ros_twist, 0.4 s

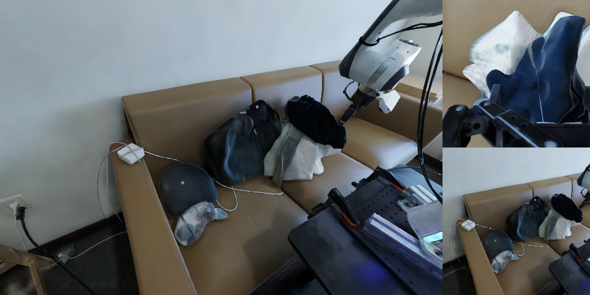R 445 -283 330, 16 -8 -98, -26 96 -12, 89. Camera 96 576 760, 64 -38 -67, -46 -89 6

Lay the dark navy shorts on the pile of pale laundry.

twist: {linear: {x: -0.046, y: -0.129, z: 0.140}, angular: {x: 0.01, y: 0.01, z: 0.00}}
gripper: {position: 0.089}
